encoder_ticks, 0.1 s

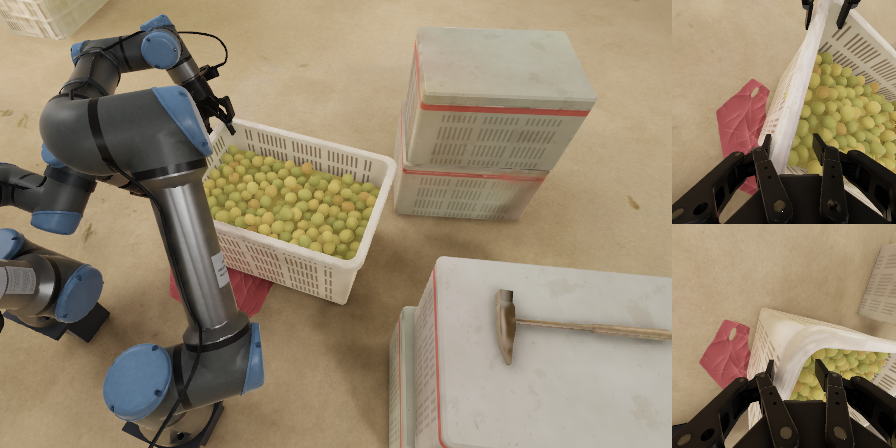R joints -52 -133 -61 -99 74 22, 580 167 278, -1 -47 -88, 52 -76 39, 56. L joints -90 -64 -156 -22 78 -30, 361 107 283, 51 -10 -86, 52 -76 39, 56. Camera 42 -585 1073, 48 32 -82, 56 -83 0
1453,537,1360,920,2885,2302,56,1019,1325,278,1798,2939,1709,56

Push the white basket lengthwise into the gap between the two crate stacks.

1455,542,1350,924,2878,2307,56,1031,1331,278,1785,2926,1720,56
